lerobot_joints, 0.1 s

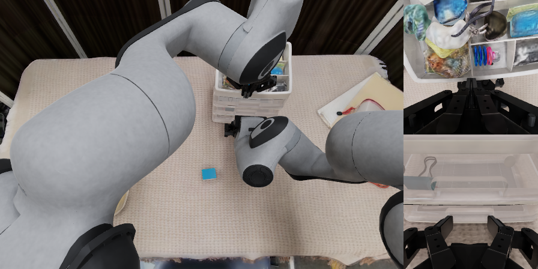R joints -21 37 31 -125 -144 151 94, 587 -122 20, 70 0 -71, -1 -100 0, 54. L joints -17 30 -17 -87 10 116 -76, 595 -102 227, 0 1 -100, -10 -100 -1, 1. Camera 231 0 855, 35 2 -94, 5 -100 -1
{"right_j1.pos": -20.5, "right_j2.pos": 36.6, "right_j3.pos": 31.1, "right_j4.pos": -125.3, "right_j5.pos": -144.4, "right_j6.pos": 150.8, "right_j7.pos": 93.8, "right_grip.pos": 64, "left_j1.pos": -17.1, "left_j2.pos": 30.2, "left_j3.pos": -16.9, "left_j4.pos": -87.4, "left_j5.pos": 9.8, "left_j6.pos": 115.6, "left_j7.pos": -75.7, "left_grip.pos": 2}

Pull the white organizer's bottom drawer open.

{"right_j1.pos": -21.0, "right_j2.pos": 36.1, "right_j3.pos": 31.8, "right_j4.pos": -126.8, "right_j5.pos": -145.3, "right_j6.pos": 149.8, "right_j7.pos": 95.0, "right_grip.pos": 66, "left_j1.pos": -17.2, "left_j2.pos": 32.5, "left_j3.pos": -16.6, "left_j4.pos": -88.3, "left_j5.pos": 10.1, "left_j6.pos": 119.1, "left_j7.pos": -76.0, "left_grip.pos": 1}
